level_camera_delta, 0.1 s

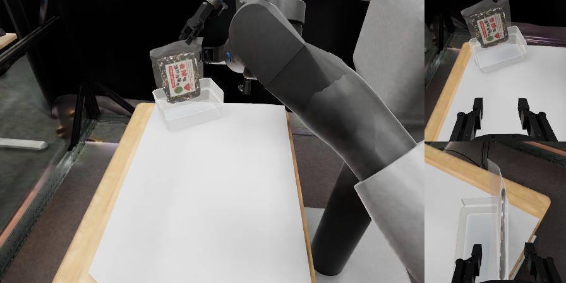R -94 427 1012, -58 69 -44, -46 17 87, 49. L 13 266 540, -21 49 85, 98 15 15, 41. Camera 680, 0 66 75, 100 0 0

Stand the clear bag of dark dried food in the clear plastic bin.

R517462514500500501509 L500500500500500500501
